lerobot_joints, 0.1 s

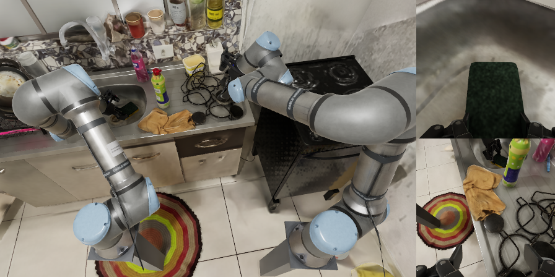R joints -57 -109 -99 -40 114 -47, 573 -19 371, 5 53 -85, 99 -10 0, 87. L joints -54 -143 -99 -21 58 77, 690 520 52, 40 -37 -84, -68 -73 -1, 65. Camera -176 -10 1159, 54 3 -84, 4 -100 -2
{"right_j1.pos": -57.5, "right_j2.pos": -109.4, "right_j3.pos": -99.5, "right_j4.pos": -40.0, "right_j5.pos": 114.4, "right_j6.pos": -47.4, "right_grip.pos": 99, "left_j1.pos": -53.8, "left_j2.pos": -143.0, "left_j3.pos": -98.9, "left_j4.pos": -20.8, "left_j5.pos": 57.9, "left_j6.pos": 76.8, "left_grip.pos": 75}

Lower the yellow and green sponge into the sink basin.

{"right_j1.pos": -57.5, "right_j2.pos": -109.4, "right_j3.pos": -99.5, "right_j4.pos": -40.0, "right_j5.pos": 114.4, "right_j6.pos": -47.4, "right_grip.pos": 100, "left_j1.pos": -53.8, "left_j2.pos": -143.3, "left_j3.pos": -98.8, "left_j4.pos": -20.8, "left_j5.pos": 57.9, "left_j6.pos": 76.8, "left_grip.pos": 28}
